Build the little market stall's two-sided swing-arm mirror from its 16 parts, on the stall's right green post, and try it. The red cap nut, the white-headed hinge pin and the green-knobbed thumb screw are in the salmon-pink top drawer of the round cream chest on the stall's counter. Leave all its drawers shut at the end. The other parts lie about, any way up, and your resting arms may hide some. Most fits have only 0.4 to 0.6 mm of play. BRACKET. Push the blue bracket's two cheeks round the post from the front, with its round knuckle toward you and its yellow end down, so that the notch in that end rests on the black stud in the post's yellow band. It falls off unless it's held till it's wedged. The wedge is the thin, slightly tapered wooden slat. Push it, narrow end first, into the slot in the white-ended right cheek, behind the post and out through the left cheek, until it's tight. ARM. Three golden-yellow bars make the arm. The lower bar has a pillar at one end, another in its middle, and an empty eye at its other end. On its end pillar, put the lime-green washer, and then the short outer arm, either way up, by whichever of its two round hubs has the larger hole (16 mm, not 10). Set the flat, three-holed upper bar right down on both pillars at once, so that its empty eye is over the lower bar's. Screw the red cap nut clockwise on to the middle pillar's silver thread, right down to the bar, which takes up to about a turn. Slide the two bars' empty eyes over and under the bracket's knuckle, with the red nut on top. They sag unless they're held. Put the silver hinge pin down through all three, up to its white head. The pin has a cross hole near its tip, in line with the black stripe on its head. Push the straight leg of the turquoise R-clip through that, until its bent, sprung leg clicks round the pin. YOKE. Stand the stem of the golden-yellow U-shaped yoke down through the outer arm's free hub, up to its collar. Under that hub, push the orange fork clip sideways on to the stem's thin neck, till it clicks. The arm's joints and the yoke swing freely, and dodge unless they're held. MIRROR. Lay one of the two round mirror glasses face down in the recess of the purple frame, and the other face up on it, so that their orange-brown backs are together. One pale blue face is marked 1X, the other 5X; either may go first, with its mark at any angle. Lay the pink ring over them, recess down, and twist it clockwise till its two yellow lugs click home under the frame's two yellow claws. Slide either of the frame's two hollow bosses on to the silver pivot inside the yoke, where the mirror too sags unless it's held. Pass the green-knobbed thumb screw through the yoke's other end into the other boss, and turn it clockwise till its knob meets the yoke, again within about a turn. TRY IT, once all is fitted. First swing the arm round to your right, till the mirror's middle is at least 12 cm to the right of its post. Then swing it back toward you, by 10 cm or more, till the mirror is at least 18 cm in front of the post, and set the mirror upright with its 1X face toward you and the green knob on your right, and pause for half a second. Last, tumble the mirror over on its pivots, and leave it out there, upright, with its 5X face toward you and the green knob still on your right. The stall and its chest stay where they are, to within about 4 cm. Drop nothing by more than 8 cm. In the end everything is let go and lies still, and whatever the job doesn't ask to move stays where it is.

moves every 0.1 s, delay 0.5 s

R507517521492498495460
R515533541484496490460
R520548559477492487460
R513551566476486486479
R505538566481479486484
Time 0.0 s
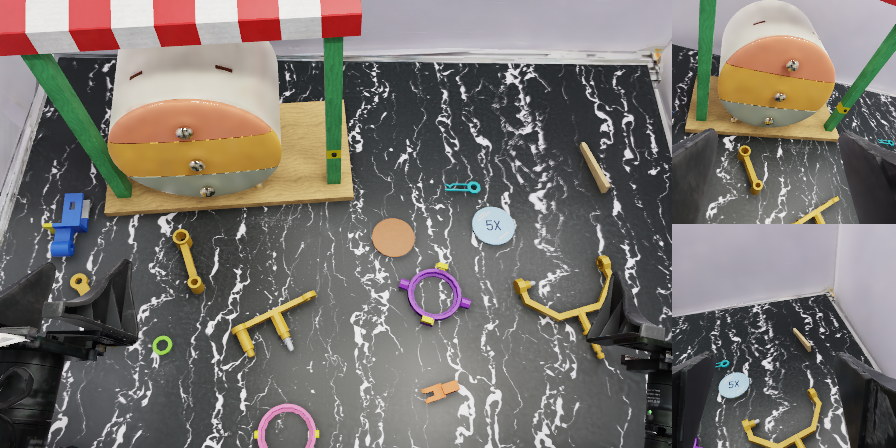C564 R588645306519480596598509482089 L438638308505492600594467493090

R506524567488479486494
R509503559496482487500
R512486554503486489500
R510481546506488491500
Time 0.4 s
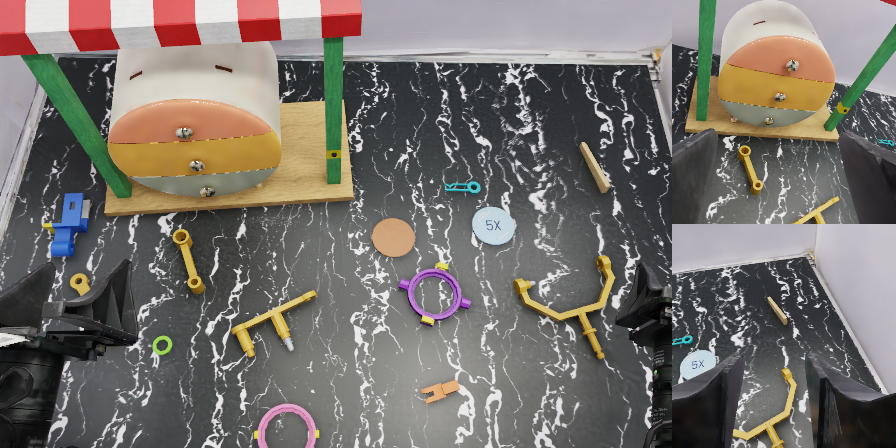C564 R598664320522510597598499478037 L438638308505492600594467493090

R511484544504489492500
R511495542501490494500
R511502540498491496500
R512504540498491497500
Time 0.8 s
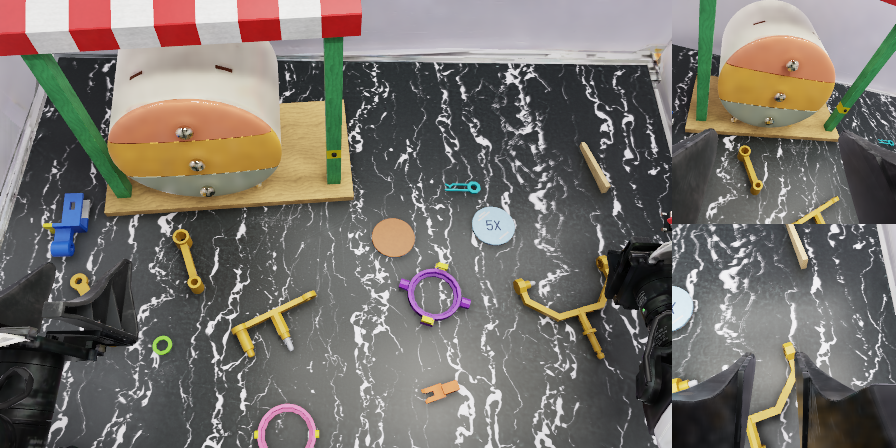C564 R601683335505537593600494497031 L438638308505492600594467493090

R512505540497491498500
R511507536497491499500
R510509532496492501500
R508511529496492502500
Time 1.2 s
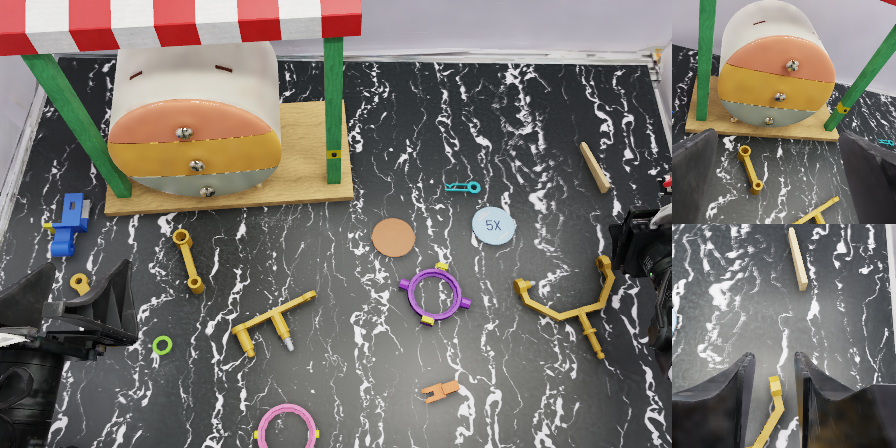C564 R604685345499540592600492504031 L438638308505492600594467493090

R508511528495492503500
R507510526496493503500
R506508524497493503500
R505508521497493502500
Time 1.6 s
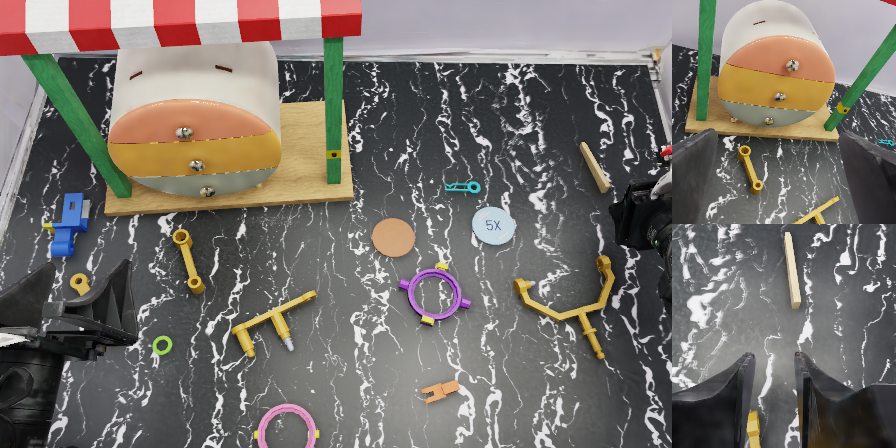C564 R609692357493547588599493512031 L438638308505492600594467493090

R505507521497493502500
R503502515498495502500
R501497509500496501500
R499494503501497500500
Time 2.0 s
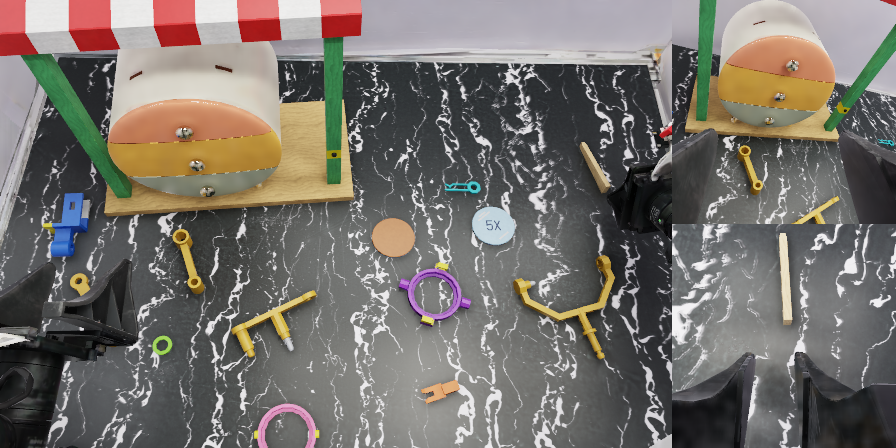C564 R612698365487552584599498517031 L438638308505492600594467493090

R500492503502497500500
R500491504502497500500
R500491504502497500500
R501491505502498500500
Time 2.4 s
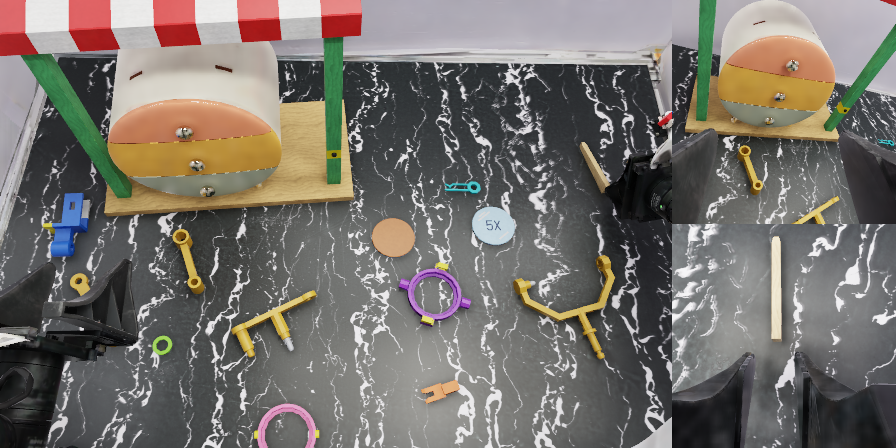C564 R613701369483555582598501520031 L438638308505492600594467493090

R501493504
R500497502
hold
hold
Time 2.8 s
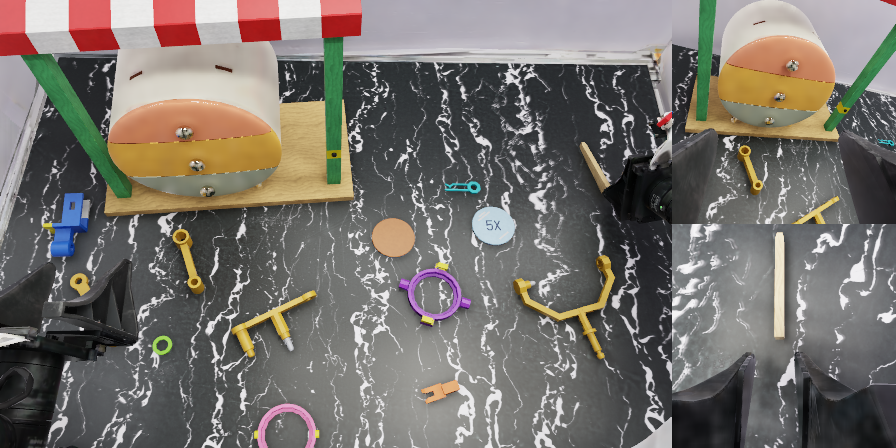C564 R613701369482555581598502521031 L438638308505492600594467493090

hold
R499509504
R498515508500501500500
R498519510
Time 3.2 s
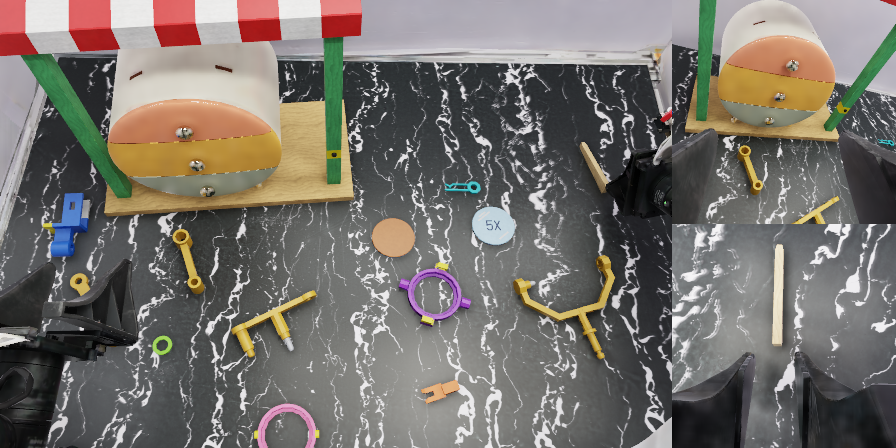C564 R613699370481554582597501522031 L438638308505492600594467493090

R498518513
R500512514503502498500
R499506515504502498500
R499502513504502498500
R498502512503502498500
R498503512503502499500
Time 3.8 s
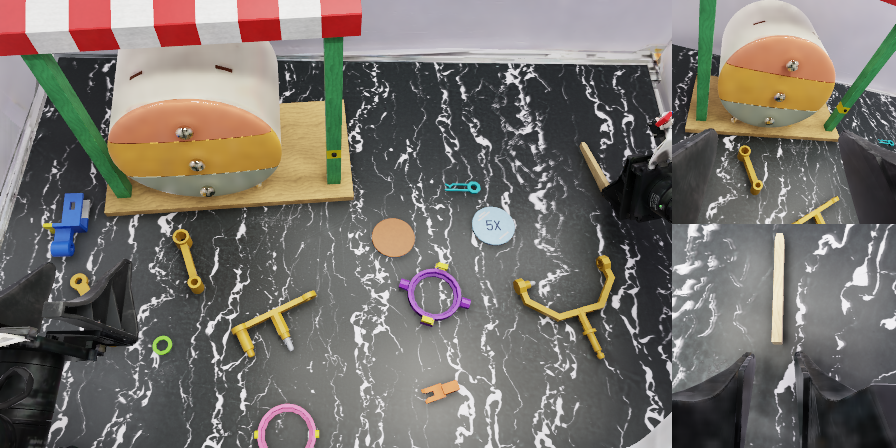C564 R613706370480556580597503522031 L438638308505492600594467493090

R498503511503503499500
R497505511502502499500
R497506510502502499500
R497505510
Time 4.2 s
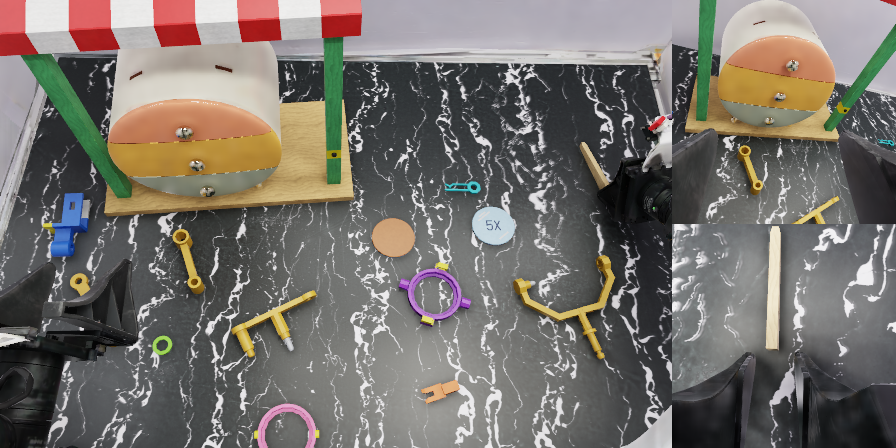C564 R614708372480556581597502523031 L438638308505492600594467493090

R497503509502502499500
R497501507502502500500
R497501506
R497501506
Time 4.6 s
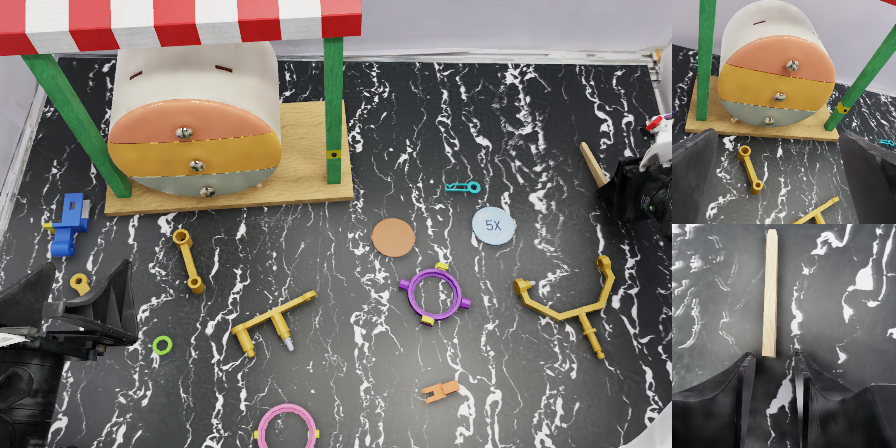C564 R614709373480555581597501522031 L438638308505492600594467493090

R497501505
R497501505
R498501503
hold
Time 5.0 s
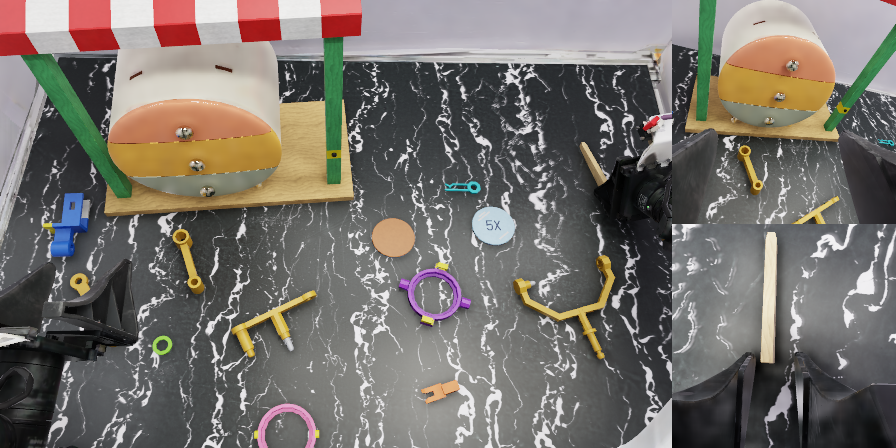C564 R614710374481555581597501523031 L438638308505492600594467493090

hold
hold
hold
hold
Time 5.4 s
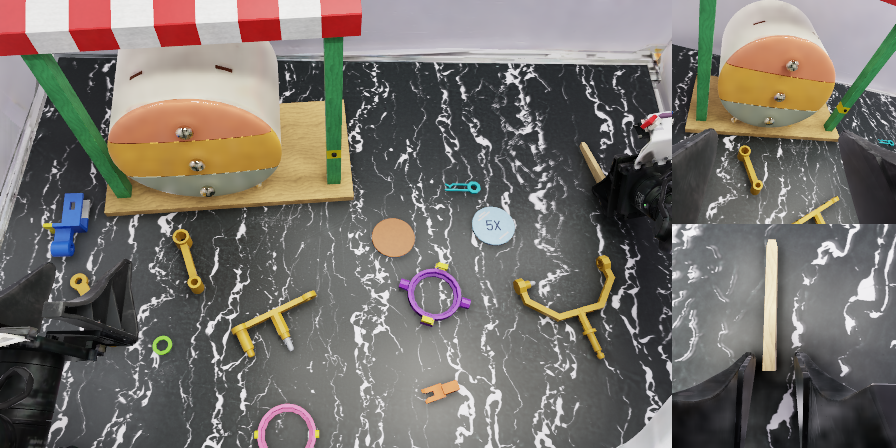C564 R613710376482553582598501522031 L438638308505492600594467493090

hold
hold
hold
hold
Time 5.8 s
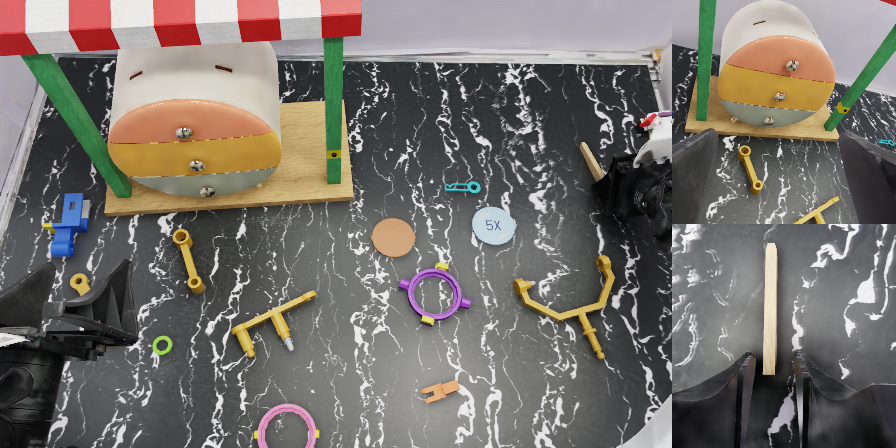C564 R613710376482553583598501521031 L438638308505492600594467493090

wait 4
R501501499499500499469
R501501499499500500469
R500501499499500500481
R500501499499500500494
R500501499499500500494
R500501499499500500494
hold
hold
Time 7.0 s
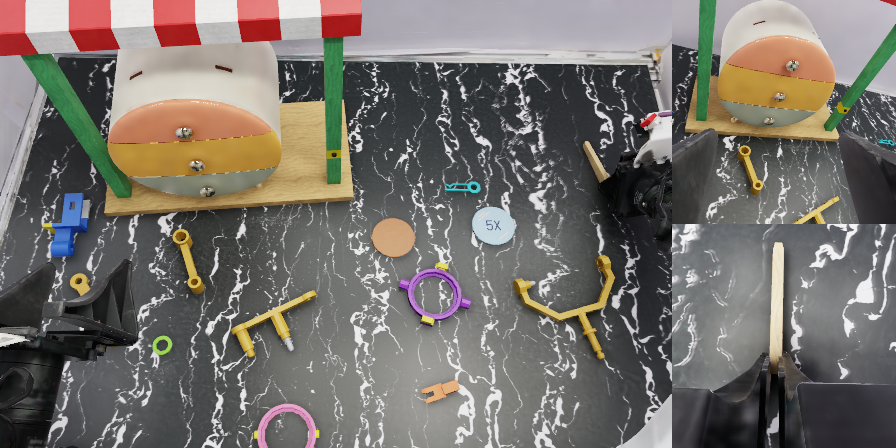C564 R613710376482553583598500520007 L438638308505492600594467493090

hold
hold
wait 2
R500485498 L485520510493500503500
R499470498 L471540521486500506500
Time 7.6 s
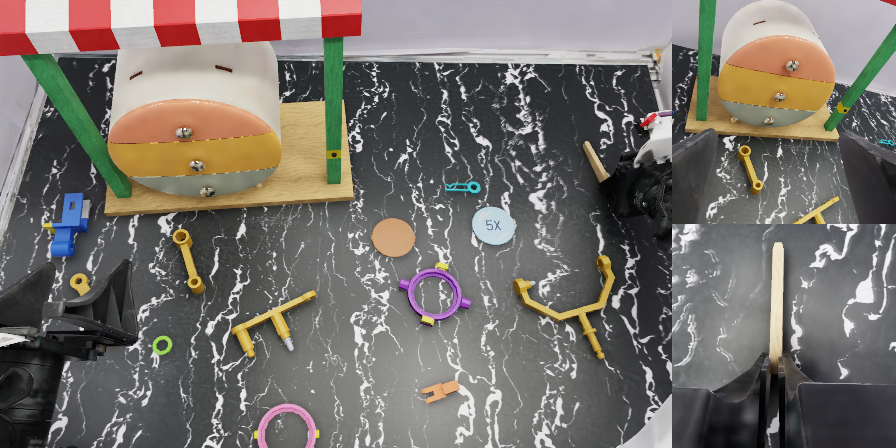C564 R613710376482554583598501520007 L438638308505492600594467493090

R495459487 L460559530478501509500
R490448478 L474571534473512508500
R484443466504500499494 L487569535474520508500
R479448455504500499494 L481561534478518509500
R472456441 L472552534482513512461
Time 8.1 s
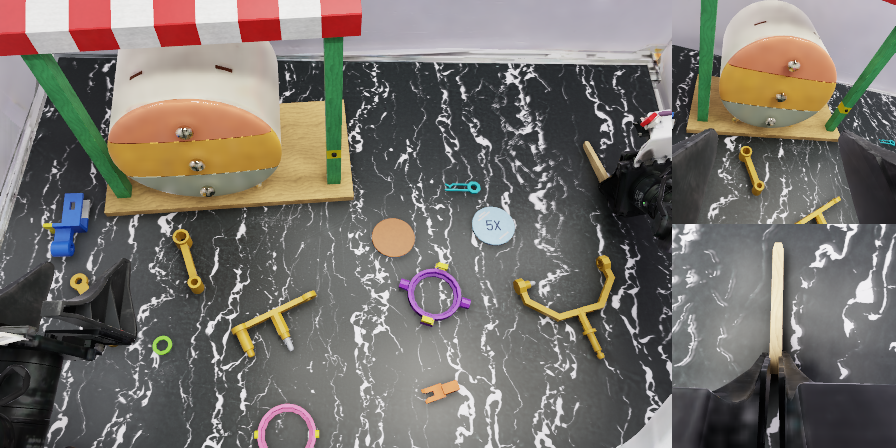C564 R613710376482555582598502520008 L430640310495494600595469503090

R468461435500500500494 L463548536484509514461
R466460431 L459547537485507515472
R466458430 L454542538486506516500
R466461429 L450534541489505518500
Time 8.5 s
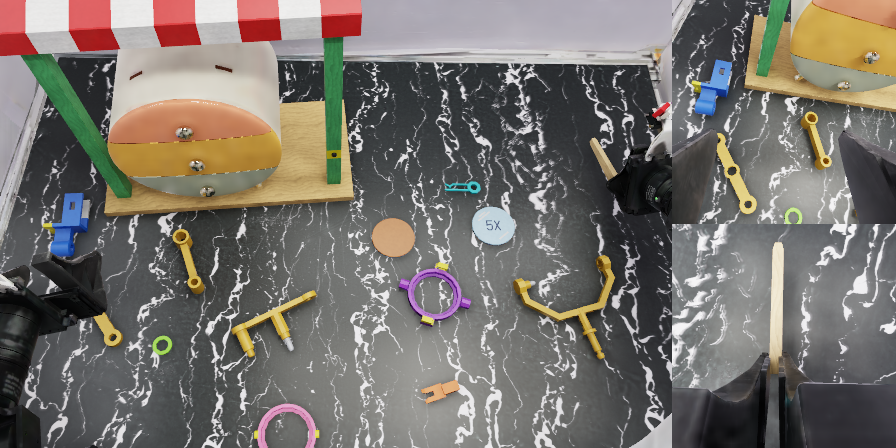C564 R610696367483555582598501520008 L419666321497529596596475510090

R466466427498501502494 L445526544491503519500
R465471425496502503494 L456507536498502517500
R465475424494502503494 L469494524502501513500
R465480422493503504494 L480483514506500510500
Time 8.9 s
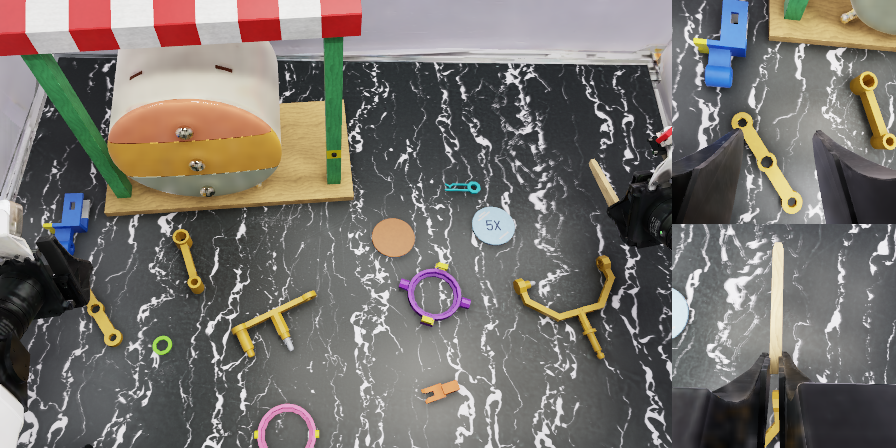C564 R601685350484555582598499520008 L411688328502554584598481509052

R466483422491503504494 L485480513506500508500
R468480423491503504494 L486480512506499506500
R470473425493504504494 L487481512506499505500
R482480448495505503494 L490483510505499504500
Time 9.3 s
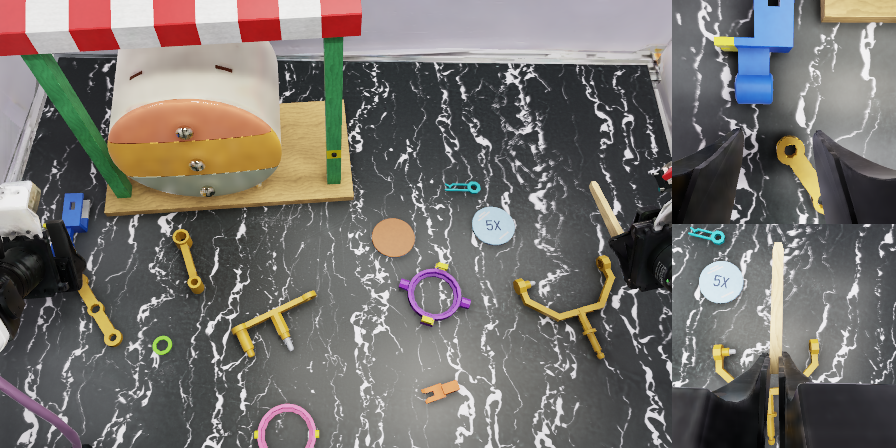C564 R589667327485551584598495521008 L400703337500568574600493507052

R493494470495506503494 L494489506504500503500
R505507490494508503494 L498494502
R506506498496507502494 L500497500
R503501502499505502494
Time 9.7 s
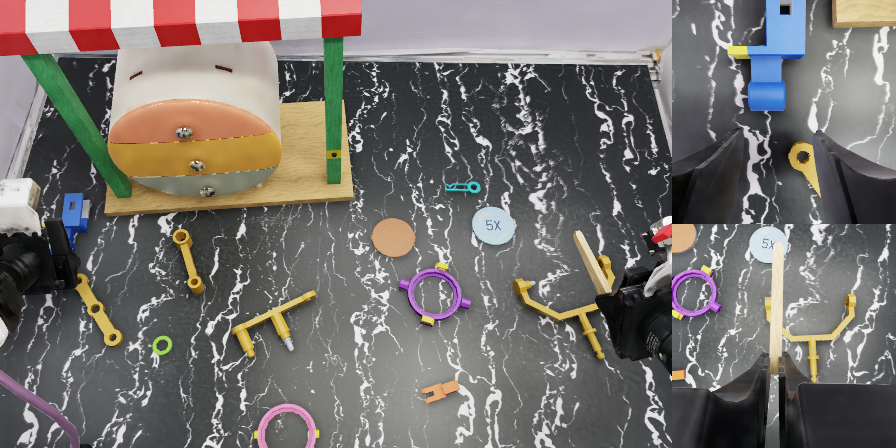C564 R577657304483553583597496523007 L398701339497566575600497506052

R502499504501504502494
R501498504502502502494
R500497504
R499497504
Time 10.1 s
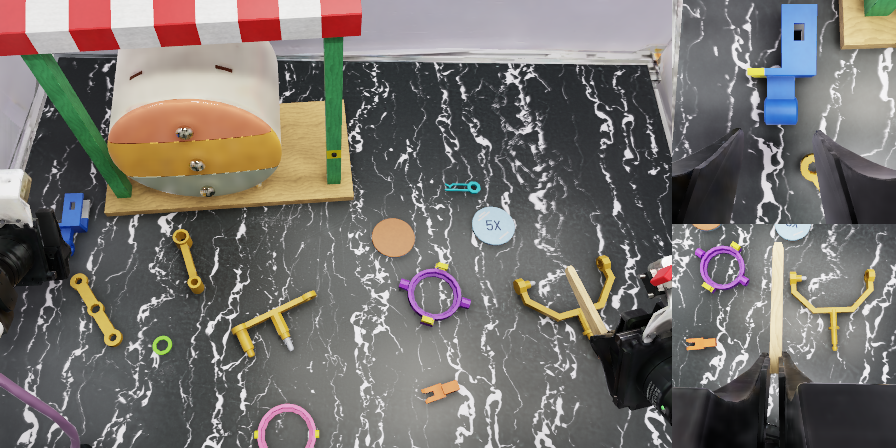C564 R574656296483558580598499522008 L396698341495563577600500506052

R498497504
R498498503
R498498503
R498500501
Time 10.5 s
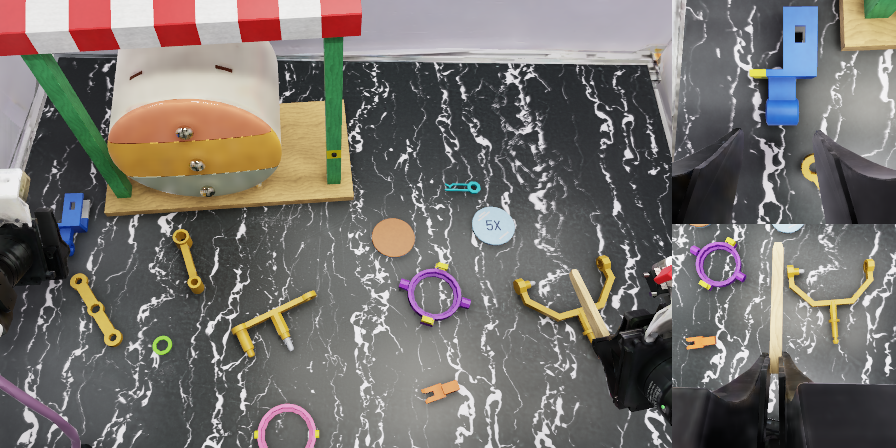C564 R575657296485558580598500518008 L396698341495563578600500506052

hold
hold
hold
hold
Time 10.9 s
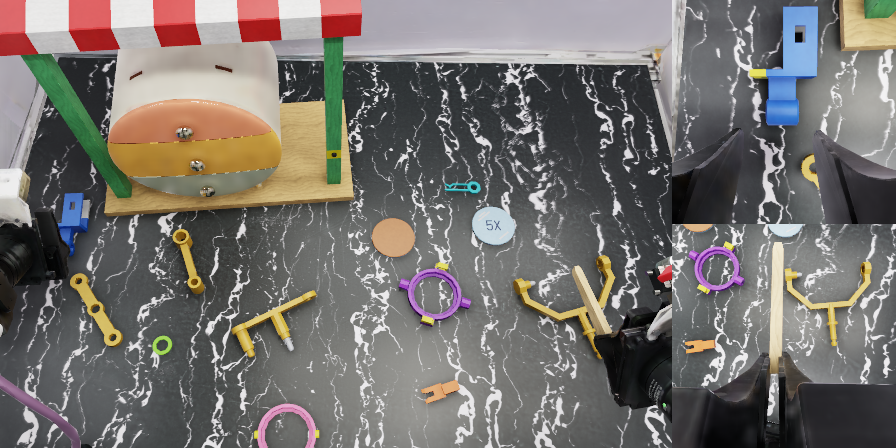C564 R575656297485557581598500518008 L396698341495563578600500506052

hold
hold
hold
hold
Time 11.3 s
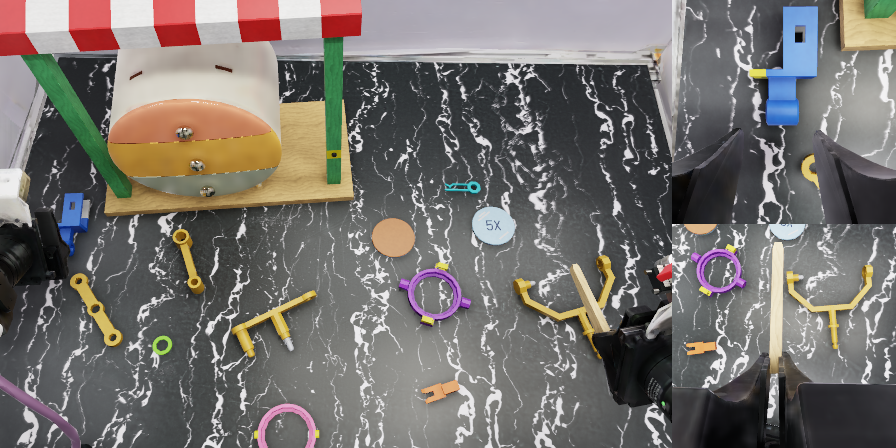C564 R574656297484557581598500519008 L396698341495563578600500506052

hold
L500506502
L500511505
L500516507
L501522508
L502524507
L502523505
L503522505
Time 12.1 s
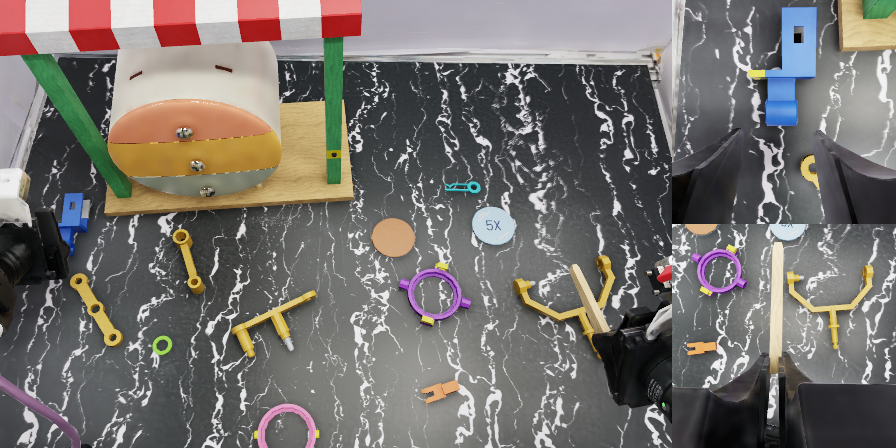C564 R574656297484556581598500519007 L396697341495562578600500506052

L504521505498499499500
L504519503497498499500
L504518502497498499500
L503518501497498499500
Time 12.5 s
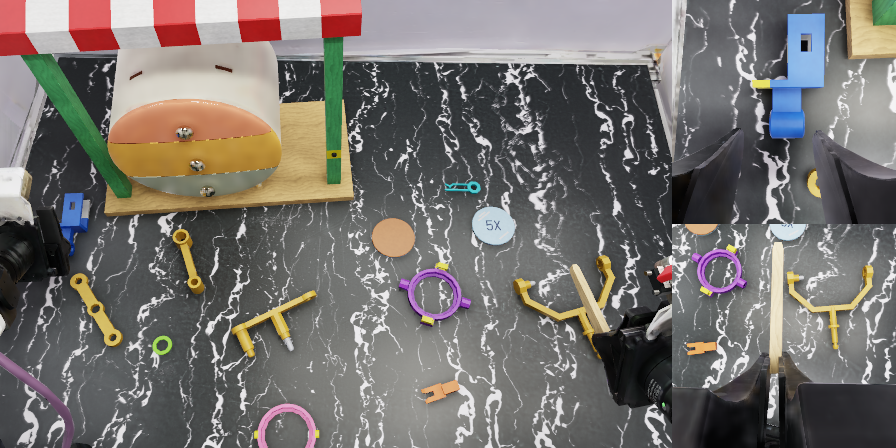C564 R574656297484556581598500519007 L395701343495562579600500506052

L503520501497498499500
L503521501497498499500
L504518500497499499500
L504515499497499499500
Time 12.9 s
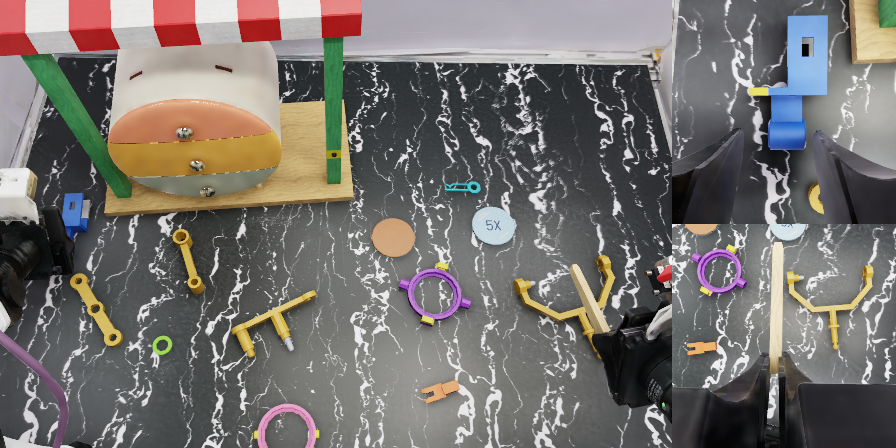C564 R574656297484556581598500519007 L395704345495561579600500506052

L504513498497499499500
L504512497497499499500
L505513497496499499500
L504512496496499499500
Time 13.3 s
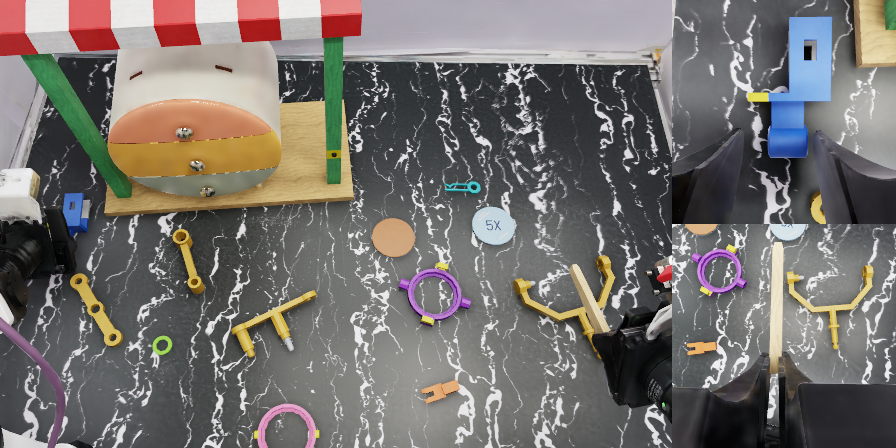C564 R574656297484556581598500519007 L395706346495561579600500506052

L503508497497499499500
L500504498
hold
hold
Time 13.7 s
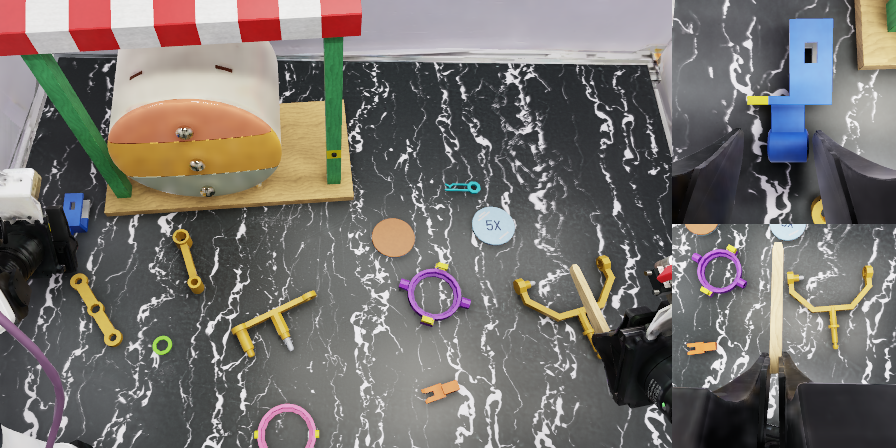C564 R574656297484556581598500519007 L395707347495561579600500506052

hold
hold
hold
L500500500500500500460
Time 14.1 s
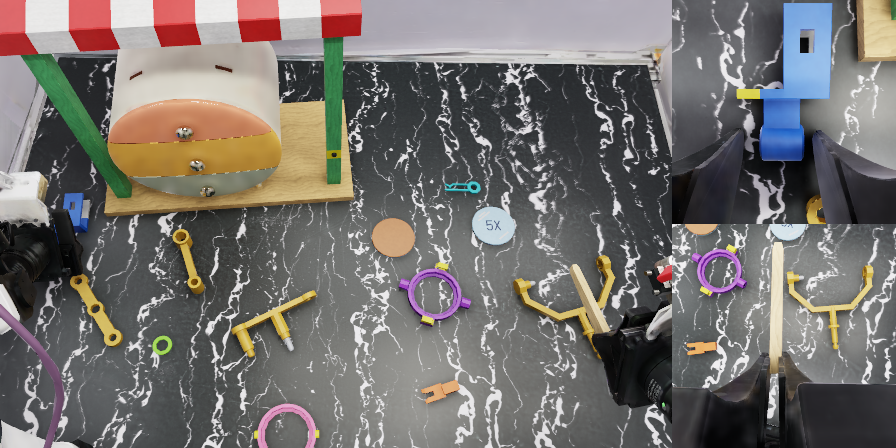C564 R574656297484556581598500519007 L396709346495563577600500507052

L500500500500500500460
L500500500500500500461
L500500500500500500471
L500500500500500500471
L501500500500500500471
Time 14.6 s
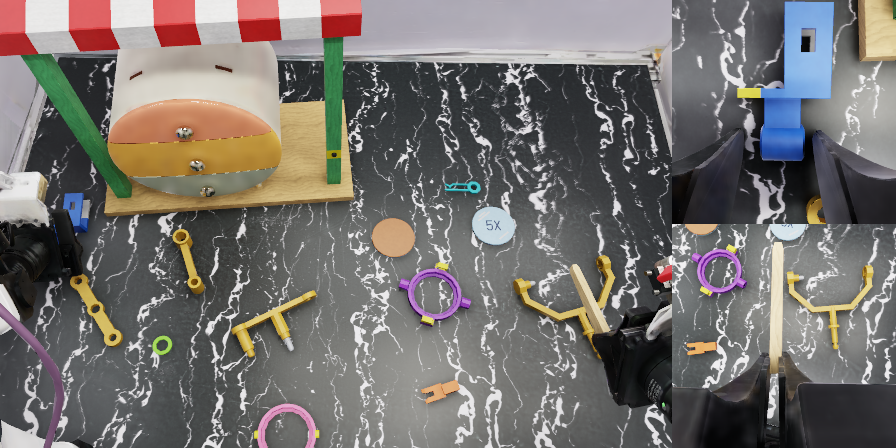C564 R574656297484556581598500519007 L396709346494563577600500507040

hold
hold
hold
hold
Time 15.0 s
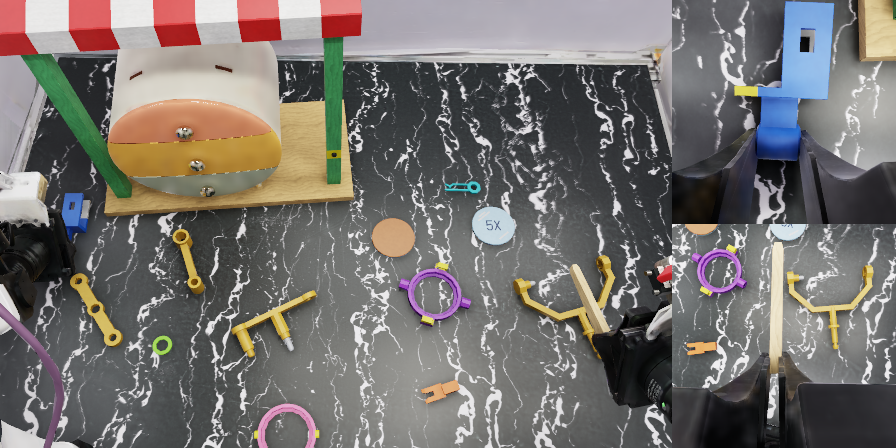C564 R574656297484556581598500519007 L396709346494563577600500507030

L501484499
L502469499500500499490
L513458485495500491490
L522449476492499484490
L535450465487498476490
L548460453482498468490
L561473441475498462490
L568478433471497460490
L571475430467494460490
L571470429466493462490
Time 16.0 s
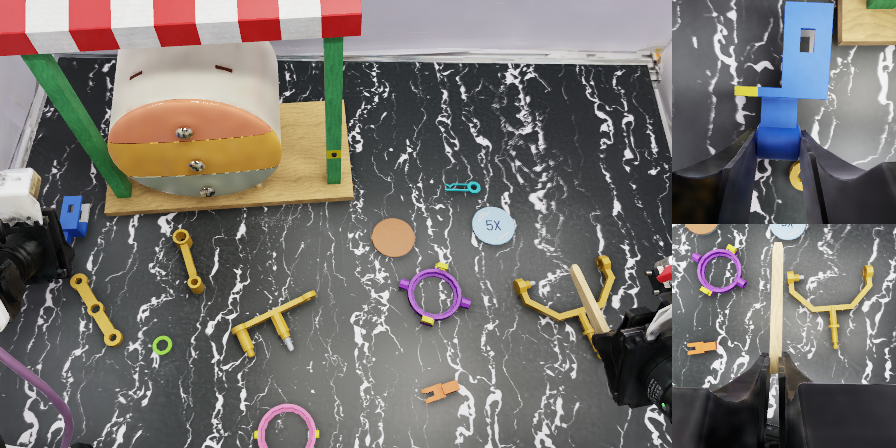C564 R574656297484556581598500519007 L399701341498568573599493509030

L573470435463490464490
L575473439460489466490
L575478449456486470490
L572481457454484473490
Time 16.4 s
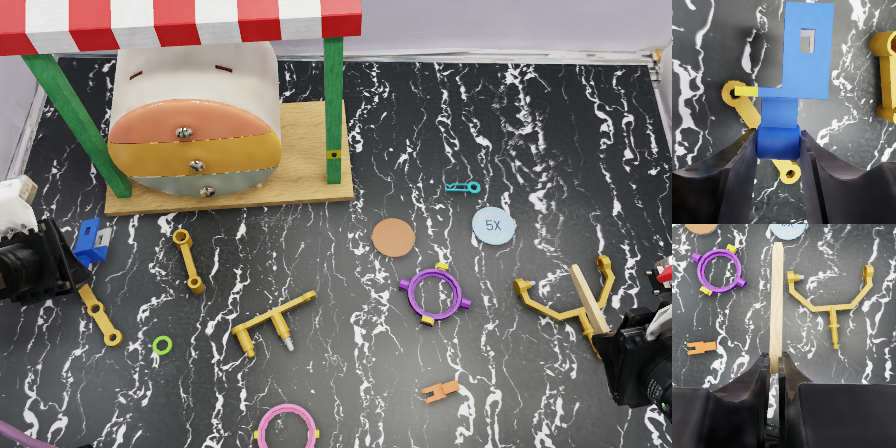C564 R574656297484556581598500519007 L413694326518581556593468517030

L566484467454482479490
L561485472455481483490
L556485476457481488490
L553484477457481491490
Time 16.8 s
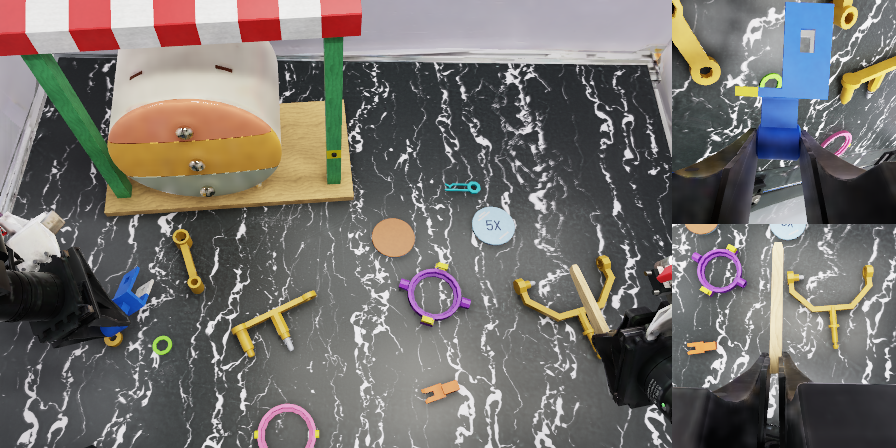C564 R574656297484556581598500519007 L434690306542588522577453542030

L550486478457482493490
L548487478458482494490
L536494484467485495490
L525501488475487496490
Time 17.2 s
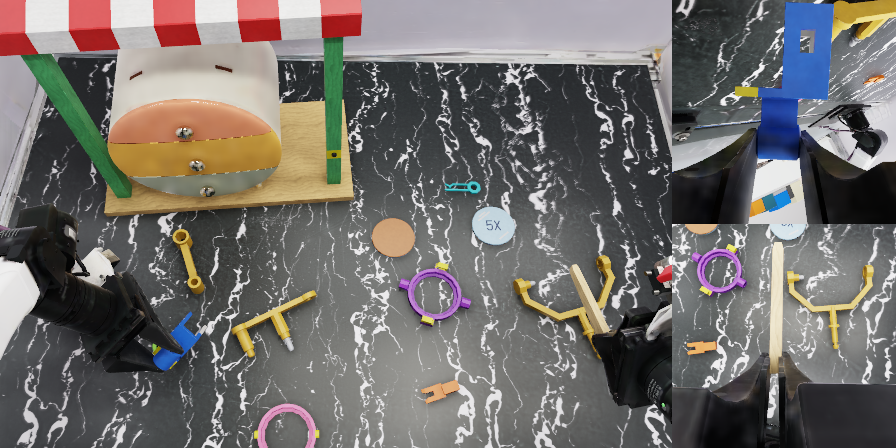C564 R574656297484556581598500519007 L452690298552585491566466567030

L514504492483490496490
L509505494489493497490
L507501496493495496490
L504502496495497497490
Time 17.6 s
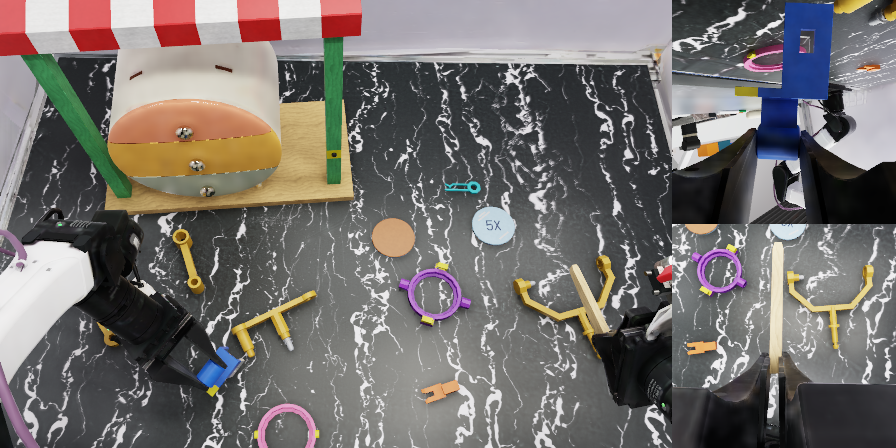C564 R574656297484556581598500519007 L465691292555577469558491581030

L503502496496498498490
L501502496496499499490
L500502496496500500490
L500502496497500500490
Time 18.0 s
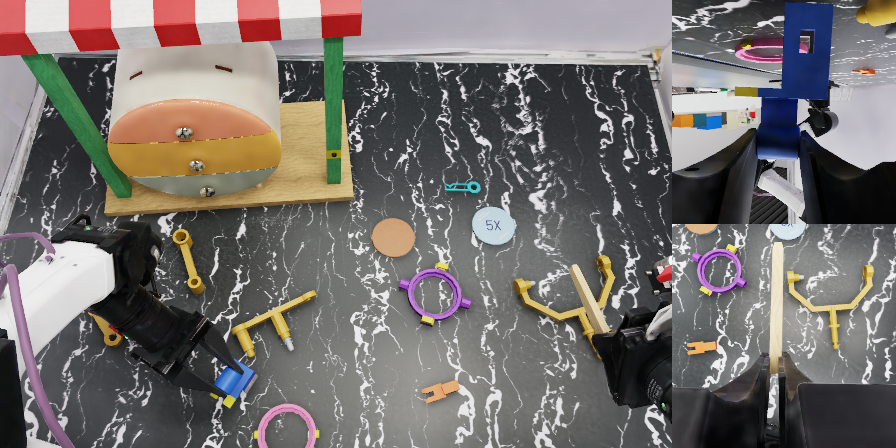C564 R574656297484556581598500519007 L467694291558573465552500586030

L500502496497500500490
L499502496
L499502496
L499502496
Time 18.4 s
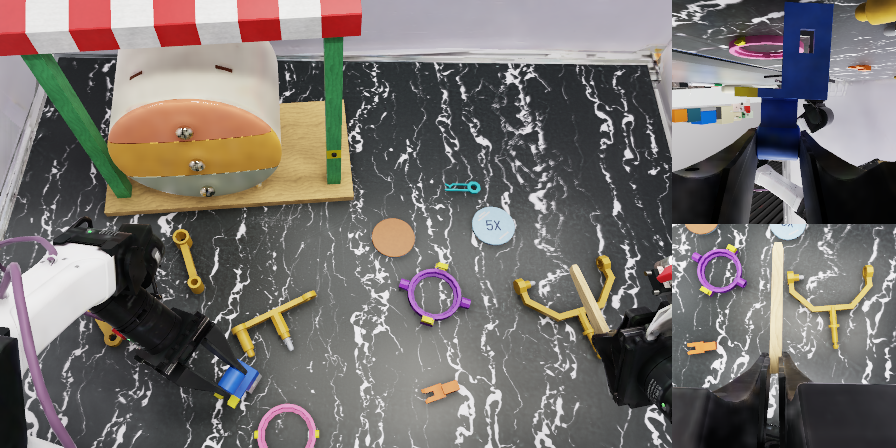C564 R574656297484556581598500519007 L468694291561572465550500587030

L499502496
L498502496
L498502496
L499501498499500501528
